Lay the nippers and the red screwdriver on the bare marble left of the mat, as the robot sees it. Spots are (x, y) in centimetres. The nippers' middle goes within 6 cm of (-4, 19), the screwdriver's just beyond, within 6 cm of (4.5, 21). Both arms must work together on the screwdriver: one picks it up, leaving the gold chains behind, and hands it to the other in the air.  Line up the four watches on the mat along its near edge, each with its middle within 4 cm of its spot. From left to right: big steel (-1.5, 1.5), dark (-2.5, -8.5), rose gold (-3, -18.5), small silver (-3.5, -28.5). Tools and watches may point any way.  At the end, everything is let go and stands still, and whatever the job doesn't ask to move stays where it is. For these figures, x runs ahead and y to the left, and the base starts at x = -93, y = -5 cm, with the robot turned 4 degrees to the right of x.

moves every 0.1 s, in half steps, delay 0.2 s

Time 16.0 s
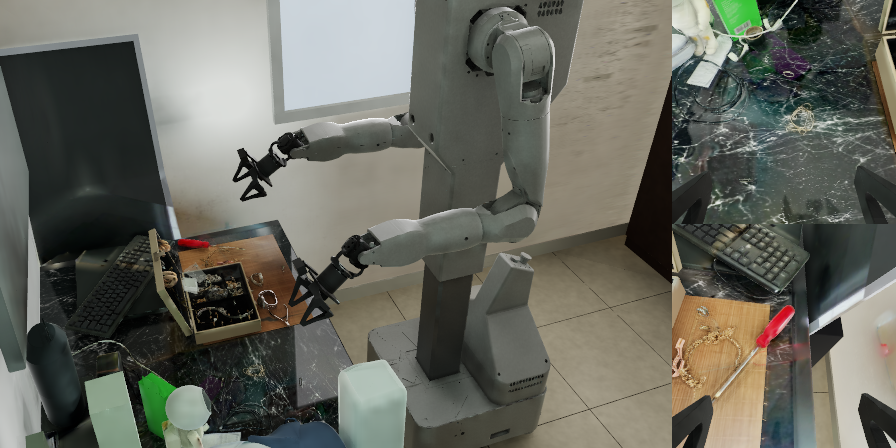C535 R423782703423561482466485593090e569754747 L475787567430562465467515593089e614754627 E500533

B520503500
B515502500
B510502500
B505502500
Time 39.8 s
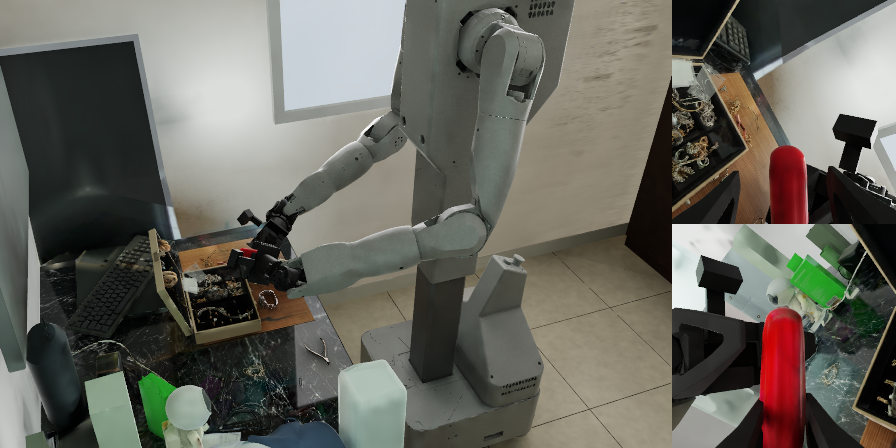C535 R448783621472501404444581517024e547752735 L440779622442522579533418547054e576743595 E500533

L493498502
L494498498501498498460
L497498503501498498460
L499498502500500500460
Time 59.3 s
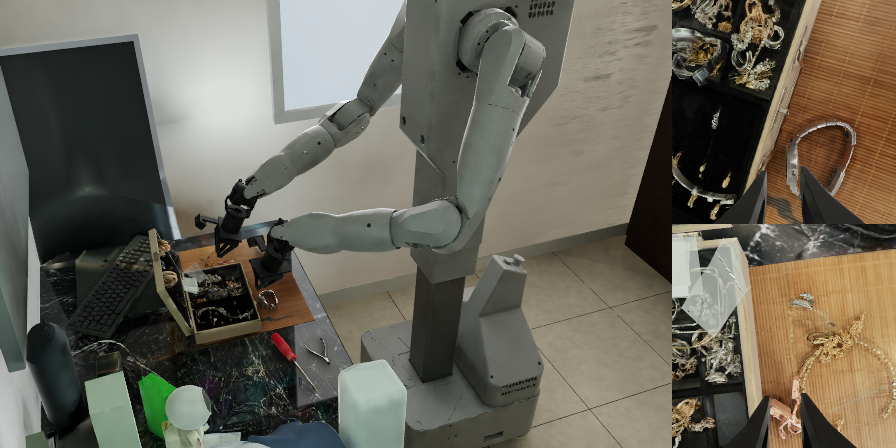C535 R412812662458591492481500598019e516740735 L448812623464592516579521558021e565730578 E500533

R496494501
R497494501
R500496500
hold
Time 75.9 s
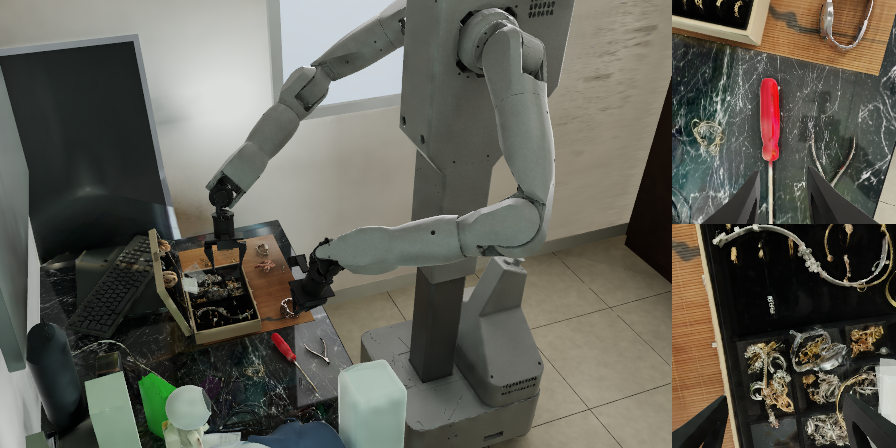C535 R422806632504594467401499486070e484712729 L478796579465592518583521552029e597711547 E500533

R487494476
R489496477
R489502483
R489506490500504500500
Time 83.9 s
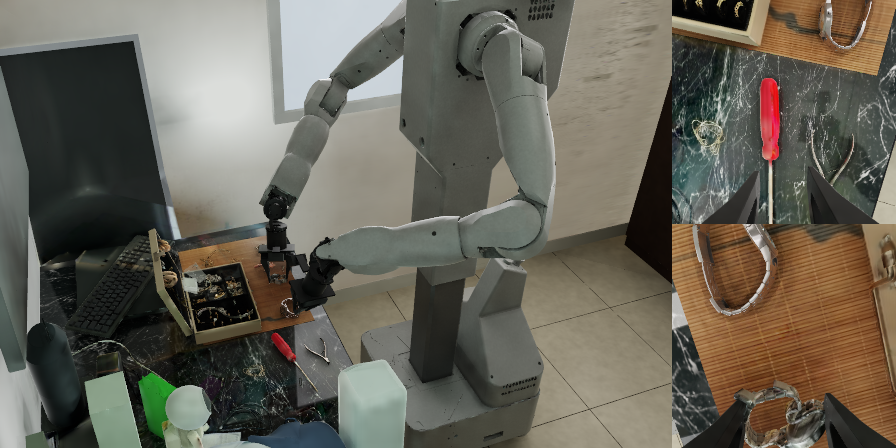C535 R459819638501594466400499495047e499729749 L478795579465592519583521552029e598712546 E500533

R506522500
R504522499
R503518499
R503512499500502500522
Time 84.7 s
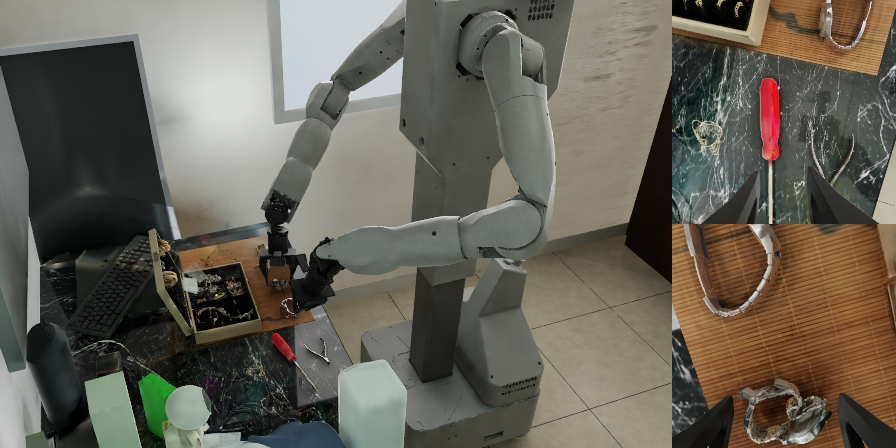C535 R460822638501594466400500496067e500730748 L478795579465592519583521552029e598712546 E500533

R494500498
R496502499
R500506500
R500504500
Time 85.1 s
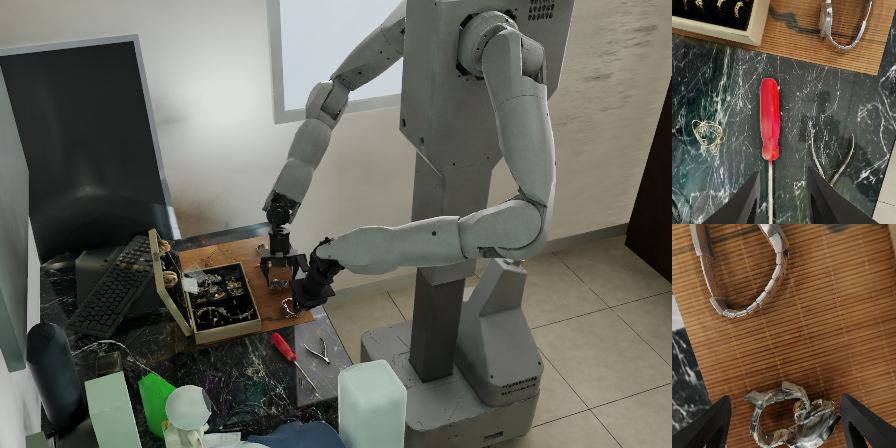C535 R461822637501594466400500496067e500730748 L478795579465592519583521552029e598712546 E500533

R499504502
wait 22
R500492500
R500482500
R494464511
R490454522
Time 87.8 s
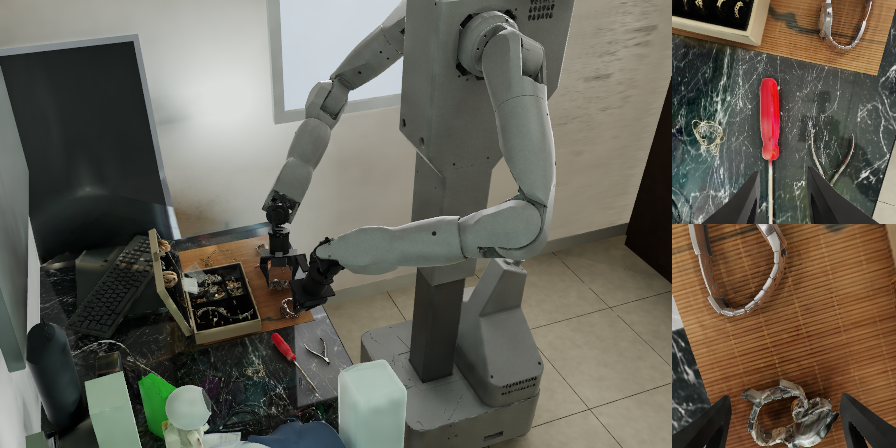C535 R461821638501594466400500495067e499729750 L478795579465592519583521552029e598712546 E500533

R477446547
R465442568
R460456577
R462470578
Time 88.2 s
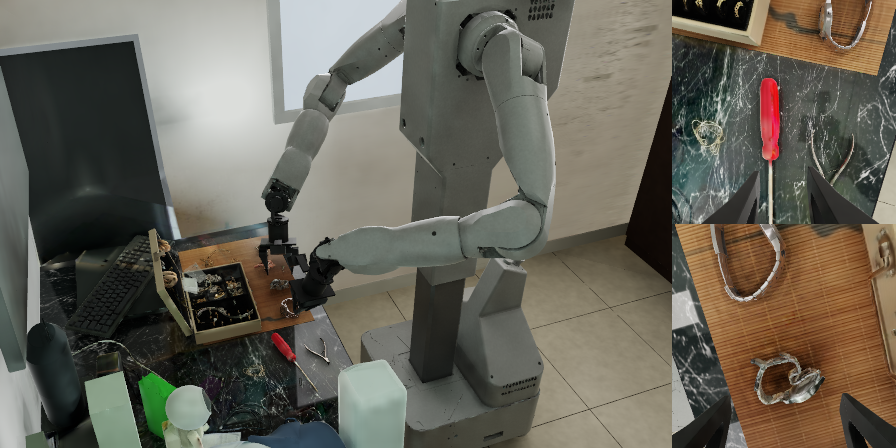C535 R459811644502594465400500495067e497725758 L478795579465592519583521552029e598712546 E500533

R470478572
R483486547
R482486547
R480482552e492470542
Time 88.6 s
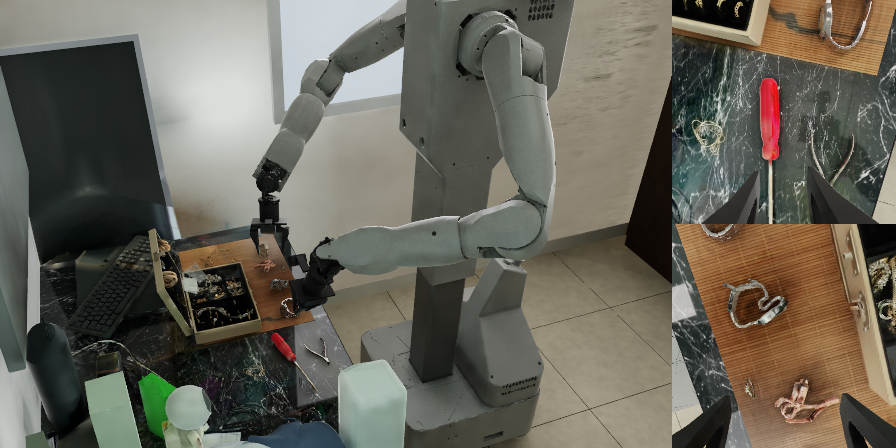C535 R452806658500594466400499496067e495719769 L478795579465592519583521552029e598712546 E500533

R473478565e493464550
R467484558
R469484557
R476482555
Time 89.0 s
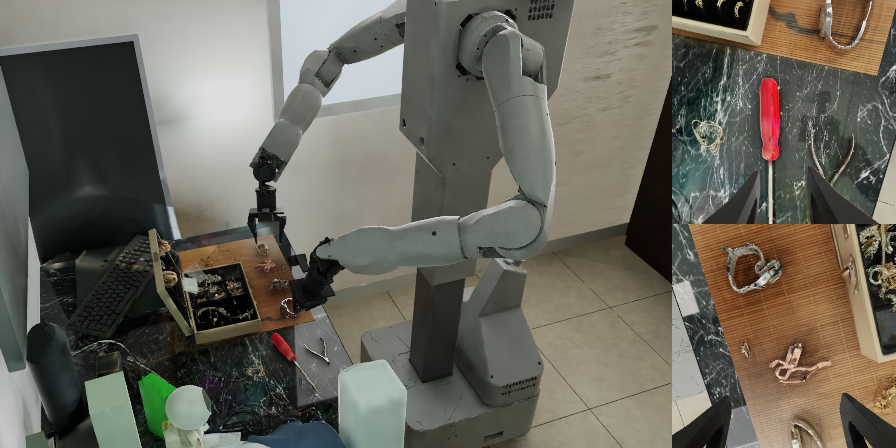C535 R448803669501594466400500496067e495714777 L478795579465592519583521552029e598712546 E500533

R478480556
R476488551
R482492540
R488492530
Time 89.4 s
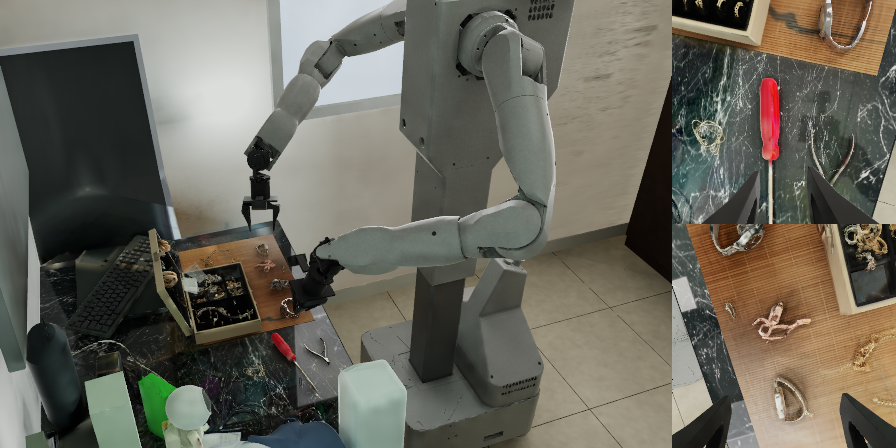C535 R444799679501594466400500496067e495709783 L478795579465592519583521552029e598712546 E500533

R489492524
R491492520
R491494520
R493496514
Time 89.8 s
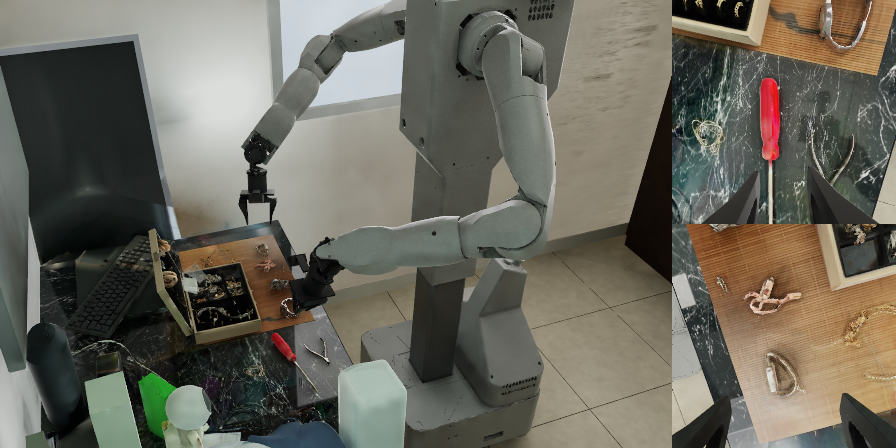C535 R442798684501594466400500496067e495707787 L478795579465592519583521552029e598712546 E500533

R494496511
R494496511
R493494513
R494496511
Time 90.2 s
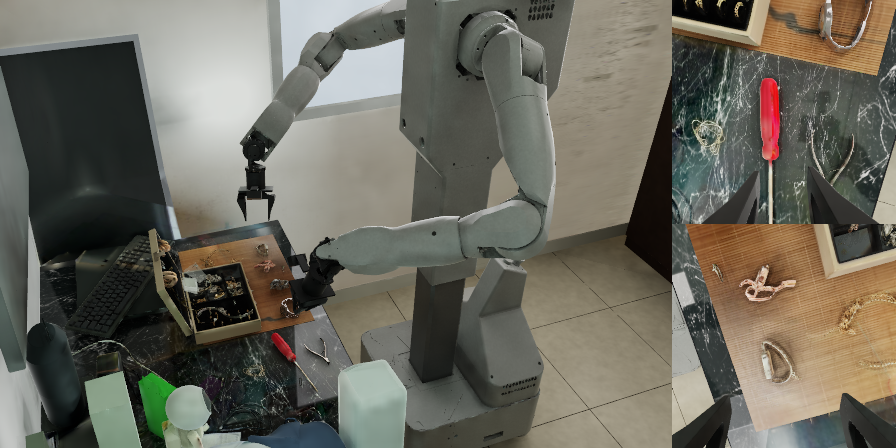C535 R441797687501594466400500496067e496705789 L478795579465592519583521552029e598712546 E500533

R495498507
hold
hold
hold
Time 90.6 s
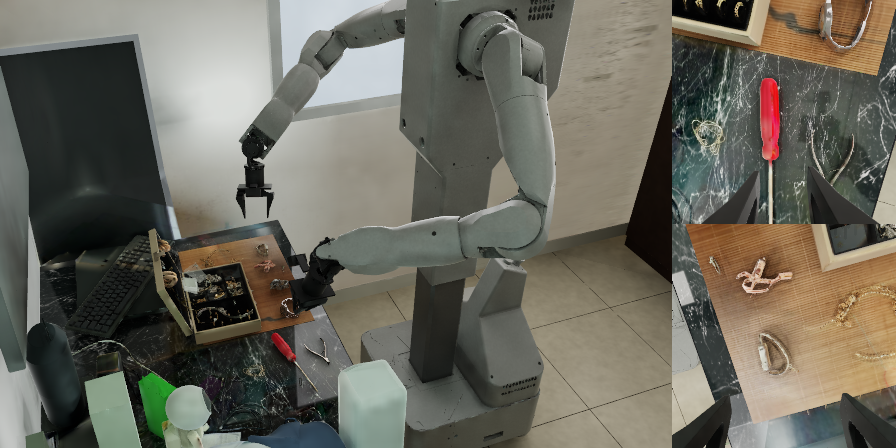C535 R440797688501594466400500496067e496705790 L478795579465592519583521552029e598712546 E500533

hold
hold
hold
hold
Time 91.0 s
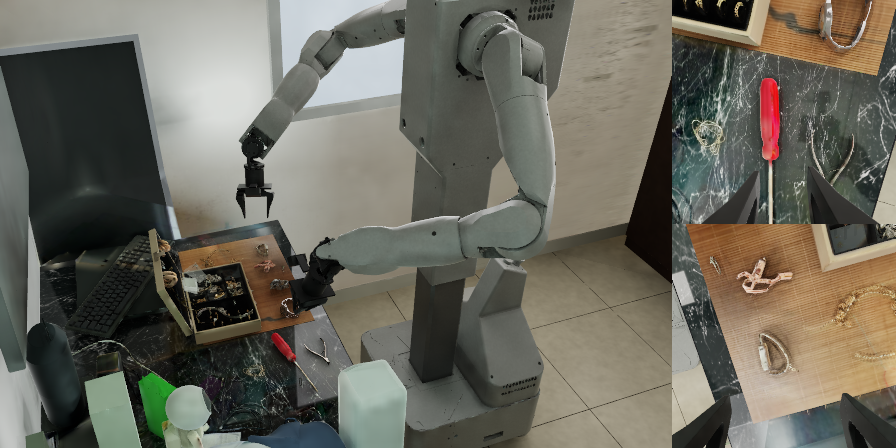C535 R440796688501594466400500496067e496705790 L478795579465592519583521552029e598712546 E500533

hold
hold
hold
hold
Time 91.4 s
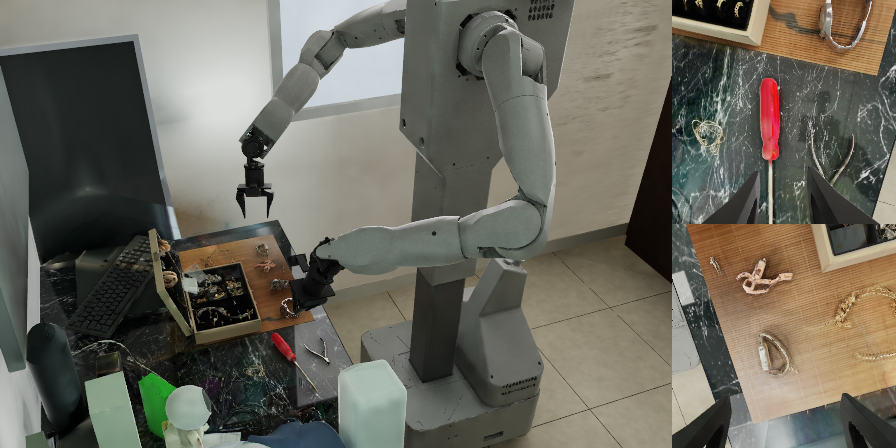C535 R440796688501594466400500496067e496705790 L478795579465592519583521552029e598712546 E500533

hold
hold
hold
hold
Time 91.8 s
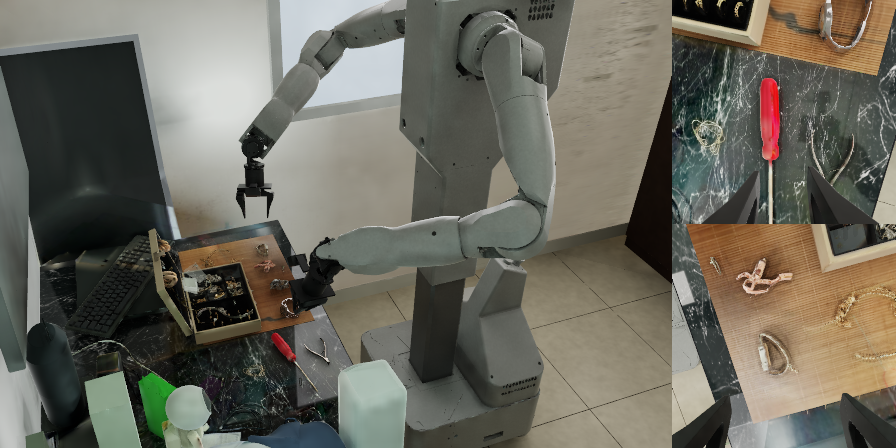C535 R440796688501594466400500496067e496705790 L478795579465592519583521552029e598712546 E500533

done
